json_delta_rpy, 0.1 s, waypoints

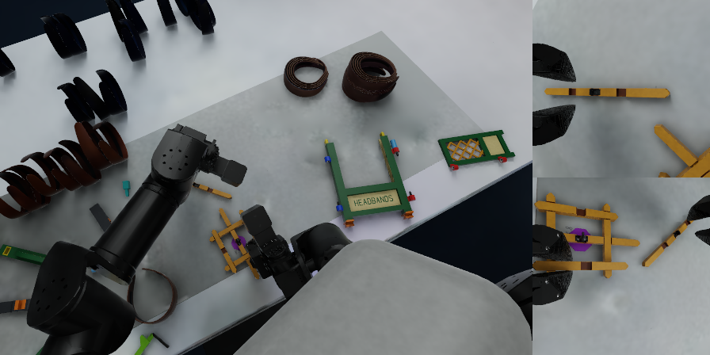R 321 -31 53, 50 3 -87, 7 -100 0, 12. L 557 66 53, 18 18 -97, -70 72 0, 30. Camera 165 21 872, 34 -17 -93, -44 -90 0

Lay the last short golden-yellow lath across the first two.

{"right": {"position": {"x": -0.1, "y": -0.3, "z": -7.9}, "rotation": {"roll": 0.5, "pitch": -0.5, "yaw": -0.1}, "grip": 0.00}, "left": {"position": {"x": 0.2, "y": 0.1, "z": 0.4}, "rotation": {"roll": 0.1, "pitch": 0.4, "yaw": -0.5}, "grip": 0.33}}
